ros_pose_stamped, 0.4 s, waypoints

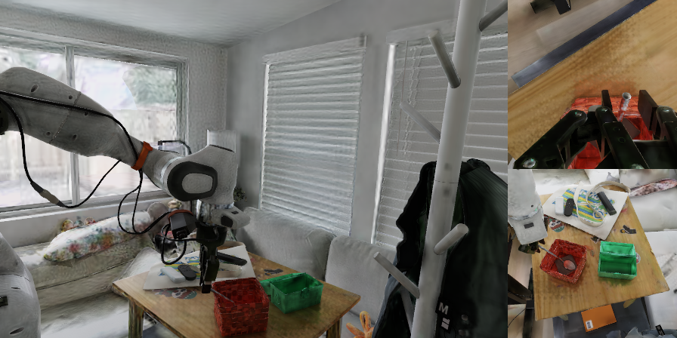R 400 -42 112, -8 4 -100, 39 92 1, 32. Camera -9 -703 519, 63 76 -14, 77 -63 4
pose: {position: {x: 0.4002, y: -0.0418, z: 0.1116}, orientation: {x: -0.201, y: -0.978, z: -0.013, w: 0.046}}
gripper: {position: 0.0324}

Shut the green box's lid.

pose: {position: {x: 0.4185, y: -0.0346, z: 0.1591}, orientation: {x: -0.128, y: -0.987, z: 0.032, w: 0.095}}
gripper: {position: 0.0320}
